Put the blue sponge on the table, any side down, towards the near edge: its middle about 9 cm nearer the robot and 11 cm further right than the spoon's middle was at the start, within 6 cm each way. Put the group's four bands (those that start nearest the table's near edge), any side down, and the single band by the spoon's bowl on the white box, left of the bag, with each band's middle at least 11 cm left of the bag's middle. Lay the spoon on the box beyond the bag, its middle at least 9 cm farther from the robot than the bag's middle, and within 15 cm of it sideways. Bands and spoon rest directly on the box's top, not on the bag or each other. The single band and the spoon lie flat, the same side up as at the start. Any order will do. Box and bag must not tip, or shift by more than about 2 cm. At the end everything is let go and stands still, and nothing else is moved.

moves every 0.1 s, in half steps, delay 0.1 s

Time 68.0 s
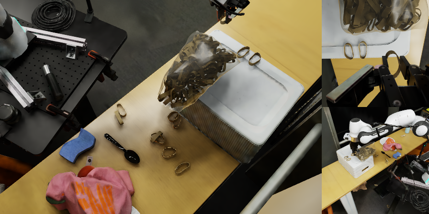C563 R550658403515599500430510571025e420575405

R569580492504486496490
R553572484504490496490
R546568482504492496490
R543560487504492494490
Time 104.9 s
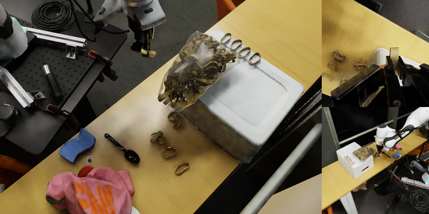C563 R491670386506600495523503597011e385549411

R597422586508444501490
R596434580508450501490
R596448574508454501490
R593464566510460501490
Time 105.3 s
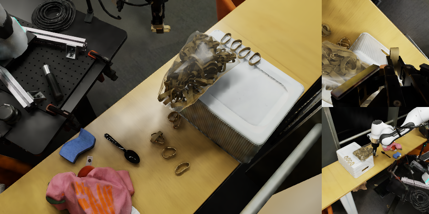C563 R502657397507600496498504600011e386549412

R595476562510460501490
R599484560510460501490
R601486560508462501490
R608496559508462503490
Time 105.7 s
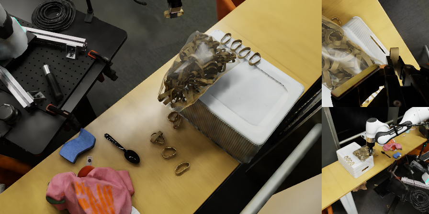C563 R511652406507600499480502598011e392552412

R612506555506460502490
R612512551506460502490
R615526545506460500490
R619534544506460500490
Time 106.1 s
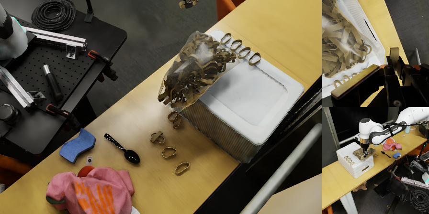C563 R523652413506600501462502593011e401557411

R615538539506462500490
R616550531506460500490
R615558521506460500490
R607560515506462500490
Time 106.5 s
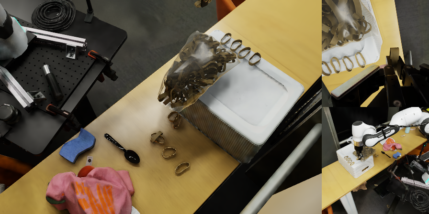C563 R535657418506600501445502584011e413566409

R589572495506462500490
R572582478506462500490
R554570474506468500490
R544568475506476498490
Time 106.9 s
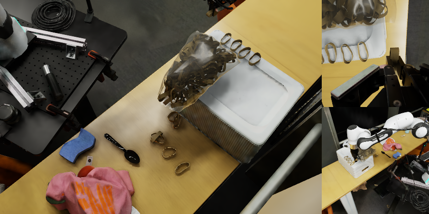C563 R542667416504600502432501573011e421575408

R538562481506484498490
R533556487506486496490
R533552493506490495490
R534546497506494495490
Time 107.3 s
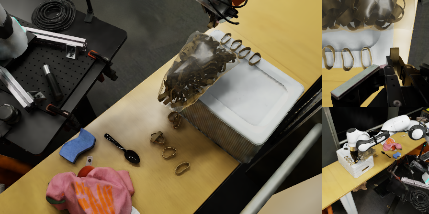C563 R543674413502600503427499569011e424580406

R534540499504496494490
R532536499505496492490
R532530499505496492490
R532530501505496492490
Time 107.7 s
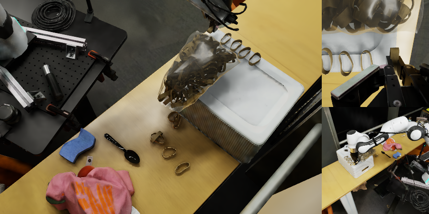C563 R544678413502600503427499568011e426582405

R530530500504496494490
R528532500504496494490
R530528500504496494490
R530524500505498492490
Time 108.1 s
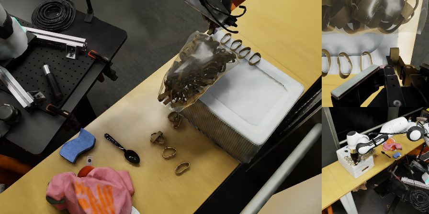C563 R544681413501600503427499568011e426583405

R530518500505498492490
R528516500505498492490
R528514500504498494490
R526514500504498494490
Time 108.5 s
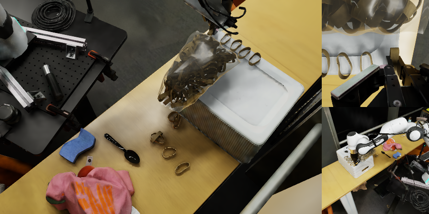C563 R545681413502600504427499568011e427584405

R524514500504498494490
R518510499504498496514
R510506501502498498509
R506500500502500500508
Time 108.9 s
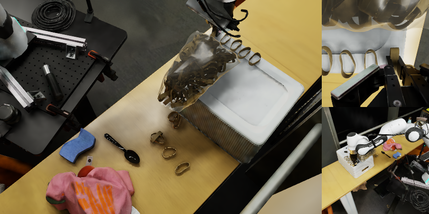C563 R547684412504600505426500567020e428586405

R502496502
R498494504
R496496506
R494498505
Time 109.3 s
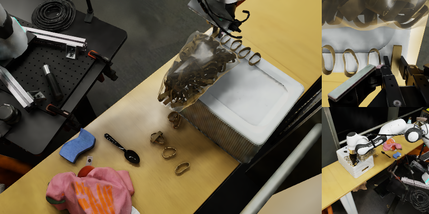C563 R548683412505600505426501568020e428587405

R494498505
R494498504
R494498504
R494500502
R494498502
R496498500
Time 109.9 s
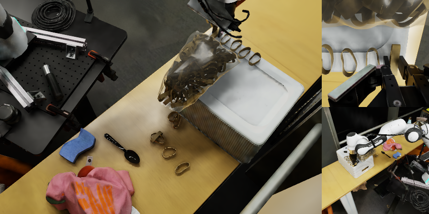C563 R548683413504600505426500568020e428587405

hold
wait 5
R496476498
R496454498
R490420499
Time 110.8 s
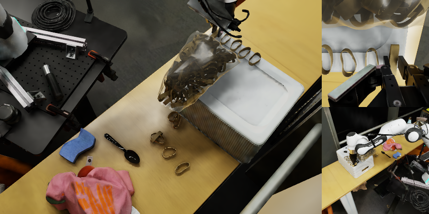C563 R548681413504600505426499568020e427585405

R484394501
R467378505
R451372508
R430400498
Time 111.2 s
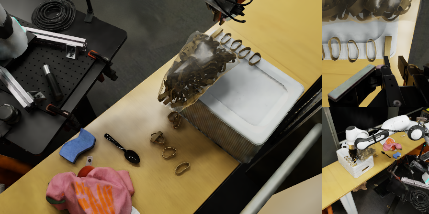C563 R546664414505600506427500568020e423578406

R413430487500500500500
R404458476498502500500
R396478466498514500505
R395488461498524498505
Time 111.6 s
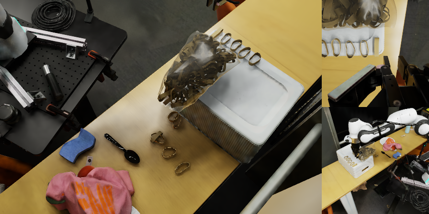C563 R536652412504600506428498569021e413568406

R397494462498530496500
R397504456496536494500
R398512452497538492500
R400516448497538492500
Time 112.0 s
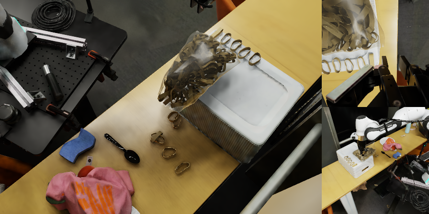C563 R523651406505600506438498579025e402558406

R402526442496540494500
R407532436495542494500
R415534439495540492500
R421540437497540492500
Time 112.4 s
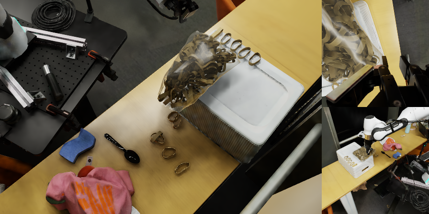C563 R511654398507600505453499588025e392552408

R423544438497540492500
R427544436497540492500
R431548436497540492505
R433550436497540492505
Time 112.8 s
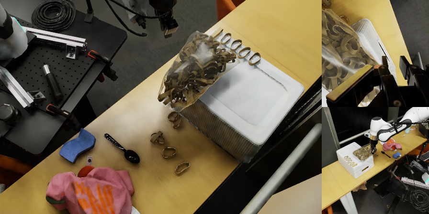C563 R502660388510599503470500596026e387550409

R437550437497540492500
R439552437497540492500
R441552437497540492500
R443552439497538492500
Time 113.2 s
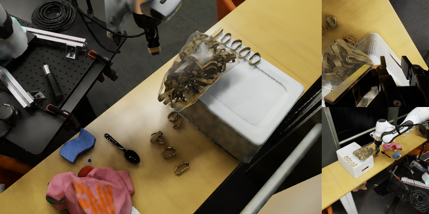C563 R493667379512599500489501599030e384549409

R445554437497538492500
R445554435497540492500
R447554438496538494500
R449556436496538494500
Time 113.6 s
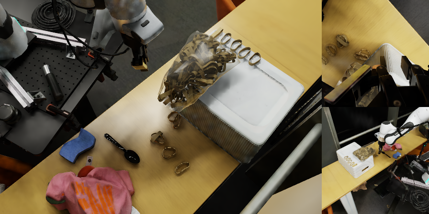C563 R486675370514599498508501600030e383549407

R451560436496538494500
R455564436496536494500
R455568434496536494500
R455572432495536494500
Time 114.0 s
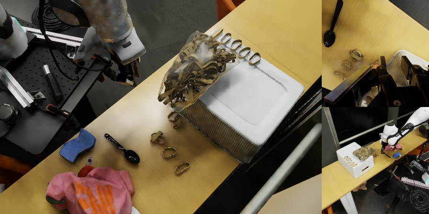C563 R479682360515599496526500597030e383549404

R457570434494536496500
R457572434496536496500
R459572436496536494500
R461570437496534494500
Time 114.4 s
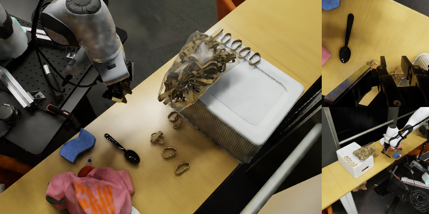C563 R472691351515599493544500590030e386552400

R459572436496536494500
R461574437496536496500
R464572443496534496500
R468572445496522496500
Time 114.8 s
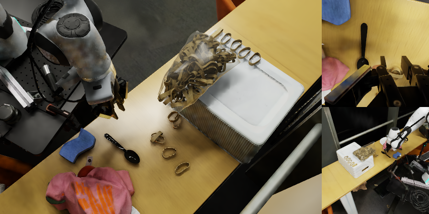C563 R465700341515598489559500580030e390555394

R474568452496512496500
R479562456496506498500
R485556461
R493548465
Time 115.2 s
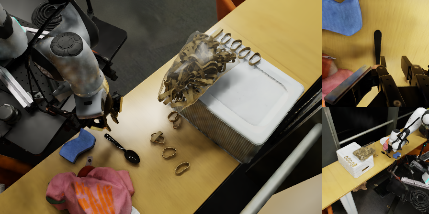C563 R461708336515598488565499576030e394558389

R498542470
R500538474496496498500
R502532478496494498500
R503530482496494498500
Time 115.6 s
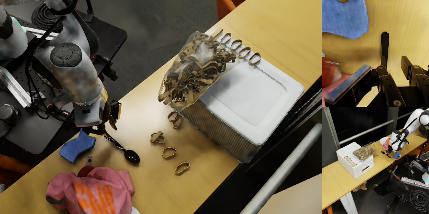C563 R459712333514598488565500576030e396561386

R505530486496494496500
R507530489496496496500
R509532491496496496500
R509526491496496498500
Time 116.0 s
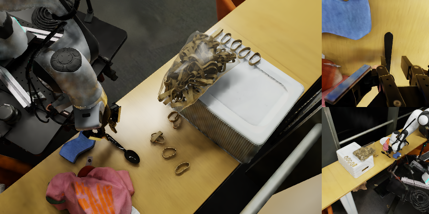C563 R459715332515598488565500576030e397563384

R509520493496496498500
R509514493496496498500
R507512493496496498500
R506512495496496498500
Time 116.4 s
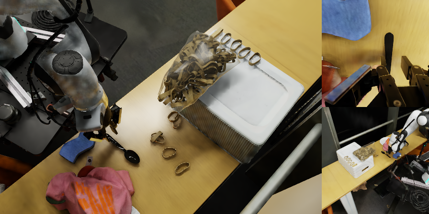C563 R460716331515598488565500576030e398564383

R504512494496496498500
R502512496
R502508496
R500504496
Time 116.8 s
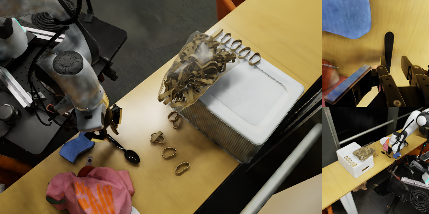C563 R460717331516598487563500578030e399565383

hold
hold
hold
hold
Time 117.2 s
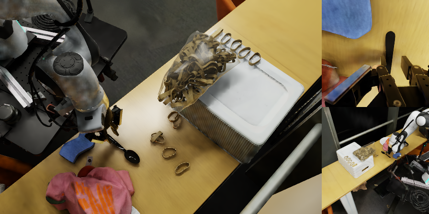C563 R460718331516598487564500577030e399566382

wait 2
R502508496
R505516492
R505516490
R505522490
R507524493
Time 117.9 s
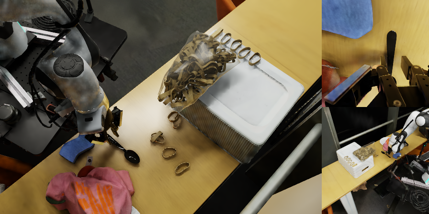C563 R461719330516598487564500577030e400566381

R506526495
R506524495
R504524496
R502522498
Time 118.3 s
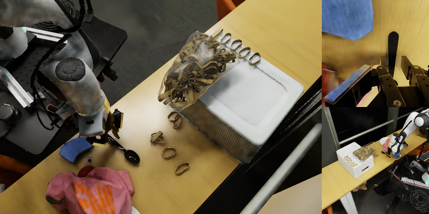C563 R461722329516598487564500577030e401568380

R502520498
R502514498
R502510498
R502506496
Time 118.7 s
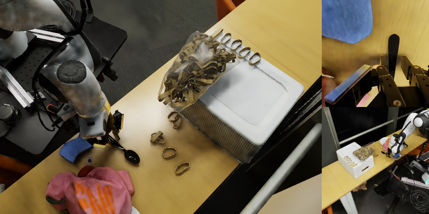C563 R461724329516598487564500577030e402570379

R502504496
R502504498
R500504498
R500504498500500500470
R500502498500500500470
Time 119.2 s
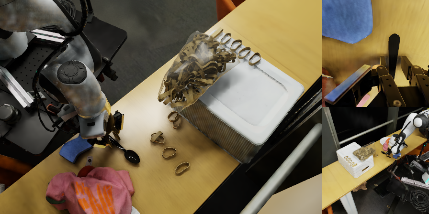C563 R461724329516598487564500577027e402570379

R500502498500500500473
R500500500500500500483
R500500500500500500488
R500500500500500500488
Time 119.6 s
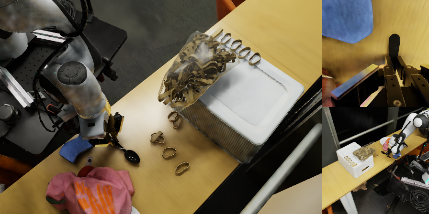C563 R461724329516598487564500577013e402570379

R500500500500500500488
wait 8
R500478502
R500454502
R517420493
R531390486
R552374480504496502490
R568370475504494502490
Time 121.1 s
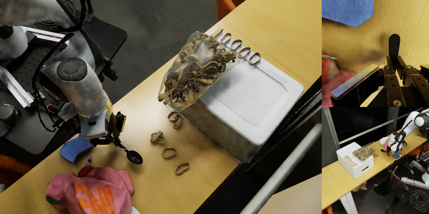C563 R466714325517597485564501577013e399566381

R579378470506492502490
R583388465506490502490
R589400463506490502490
R594406459508490501490
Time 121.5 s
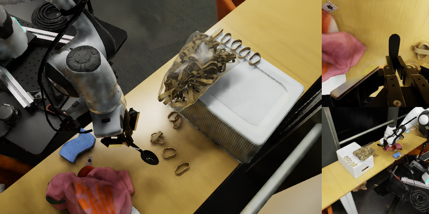C563 R479696318518597485561501579013e396563384

R601412464508490501490
R609416465508488501490
R606432474508488501490
R602448482508490501490
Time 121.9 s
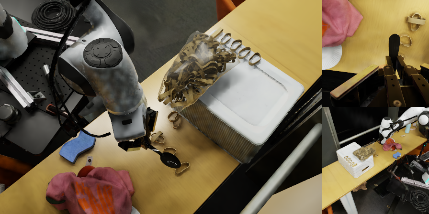C563 R494682312519597487557500582013e398564383

R597458488508492503490
R596464498508492503490
R602466506506490502490
R603468512506490500490
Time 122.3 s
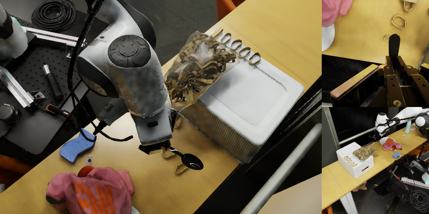C563 R506676310519597488554499584013e403569381

R605472520506490502490
R604478526506492502490
R602482528506492502490
R601486536504492502490
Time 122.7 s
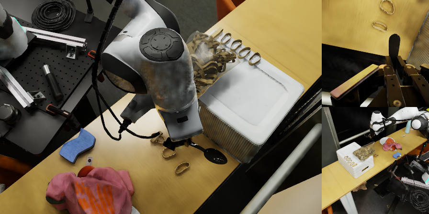C563 R520672312520598491550498586013e410576380

R601490542504494502490
R599492546504494502490
R594494554
R592494556502496502490
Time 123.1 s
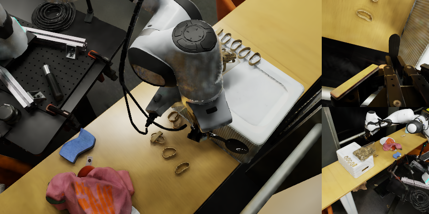C563 R534672319521598493547496588013e417584381

R586494557502496502490
R579496567
R570496574
R562496575
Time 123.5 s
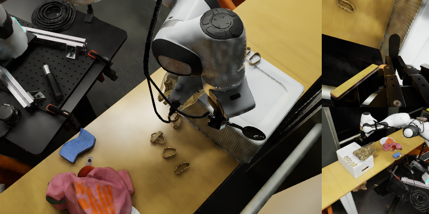C563 R545673328521598494544496590013e423592383

R552500582
R543502588
R530502577
R525510568
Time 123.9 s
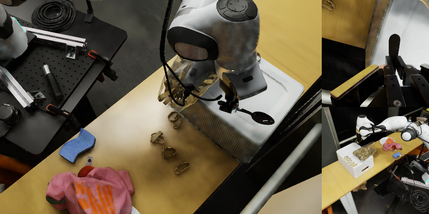C563 R552675341521598495544495590013e427596387

R520514556
R518518546
R518522532
R516522519
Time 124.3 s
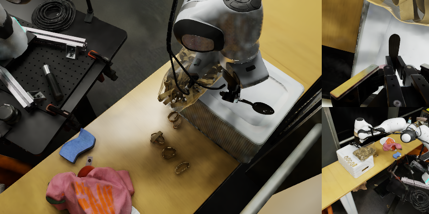C563 R554679348520598495544495590013e429598390

R515518511
R515512507
R515506507
R516504505
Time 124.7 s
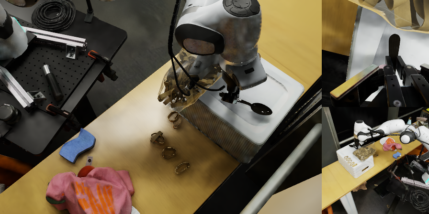C563 R555684349520598495544495590013e430600390

R516504505
R516504505
R514504505
R514498505
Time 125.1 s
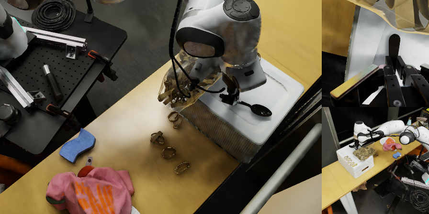C563 R556686349520598496544495590013e430602390

R512494505
R510492505
R510492505
R508492505
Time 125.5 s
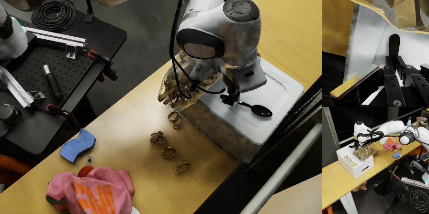C563 R556686349520598495544495590013e430602390

R508492505
R505492506498500500516
R504492504498500500516
R500496502498500502515
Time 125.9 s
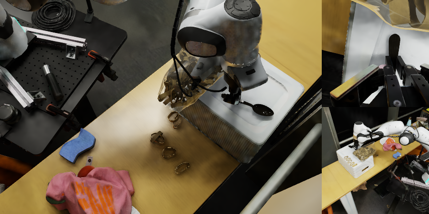C563 R557685350521598494545496589022e431603391

R498498498500500502507
hold
R496500500
R496500500
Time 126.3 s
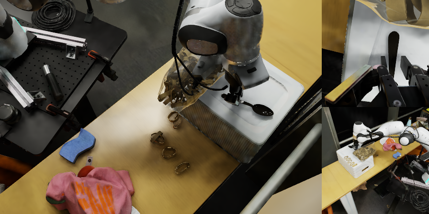C563 R558685349520598493545497589028e431603391

hold
hold
hold
hold
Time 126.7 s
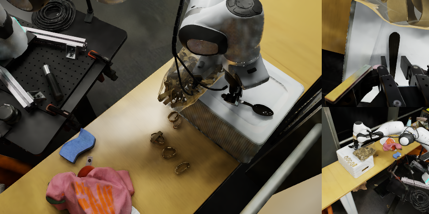C563 R557685349520598494545497589028e431603391

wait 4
R498476502
R496450504
R490410505500500500533
R483378509502500500533
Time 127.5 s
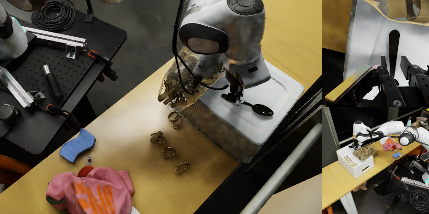C563 R558681349520598493545497589031e431602391

R479366512502500500540
R477370514502498500540
R479412514504498502540
R483456513504498502531
